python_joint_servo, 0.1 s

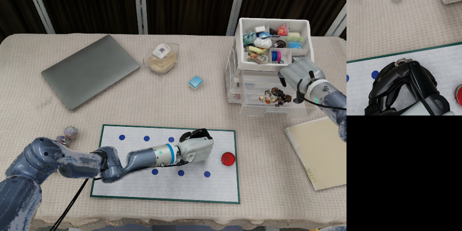R joints 34 -60 29 -88 -51 23 -51, 489 -355 161, -1 3 -100, 92 38 1, 48, tips -18 91 120, -31 133 136, -30 80 81, -46 82 72, -61 84 62. L joints -65 -118 -7 -49 106 42 66, 410 -84 28, 65 5 -76, -15 -97 -19, 31, tips 21 97 112, 42 128 131, 35 83 74, 52 79 71, 66 78 58. Camera 9 -4 871, 49 -1 -87, 0 -100 1
right.servo_j([0.588, -1.054, 0.498, -1.532, -0.894, 0.408, -0.889])
right.gripper.move(0.048)
right.move_thumb(-0.018, 0.091, 0.120)
right.move_index(-0.031, 0.133, 0.136)
right.move_middle(-0.030, 0.080, 0.081)
right.move_ring(-0.046, 0.082, 0.072)
right.move_little(-0.061, 0.084, 0.062)
left.servo_j([-1.130, -2.057, -0.129, -0.855, 1.848, 0.725, 1.146])
left.gripper.move(0.031)
left.move_thumb(0.021, 0.097, 0.112)
left.move_index(0.042, 0.128, 0.131)
left.move_middle(0.035, 0.083, 0.074)
left.move_ring(0.052, 0.079, 0.071)
left.move_little(0.066, 0.078, 0.058)

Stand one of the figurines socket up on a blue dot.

right.servo_j([0.573, -1.111, 0.494, -1.492, -0.933, 0.418, -0.883])
right.gripper.move(0.046)
left.servo_j([-1.133, -2.072, -0.125, -0.836, 1.848, 0.723, 1.144])
left.gripper.move(0.058)
left.move_thumb(0.022, 0.097, 0.112)
